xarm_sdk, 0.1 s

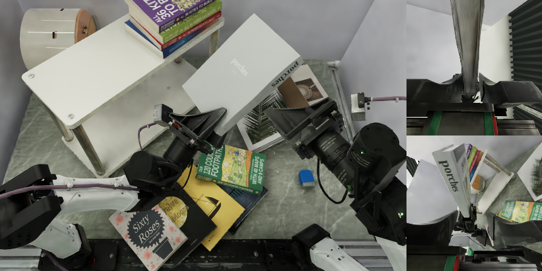R 185 -167 415, 87 48 -12, 14 -48 -87, 73. L 210 -58 392, 67 -55 50, -17 53 83, 34. Camera -180 6 957, 52 -4 -86, -1 -100 4
right.set_servo_cartesian([185.1, -167.4, 414.5, -97.6, -28.9, -57.7])
right.set_gripper_position(718)
left.set_servo_cartesian([209.6, -58.4, 391.7, 59.0, 15.4, 41.9])
left.set_gripper_position(332)

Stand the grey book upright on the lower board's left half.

right.set_servo_cartesian([189.9, -161.4, 415.7, -97.4, -28.4, -57.4])
right.set_gripper_position(709)
left.set_servo_cartesian([206.1, -68.4, 362.4, 63.9, 13.6, 43.1])
left.set_gripper_position(225)
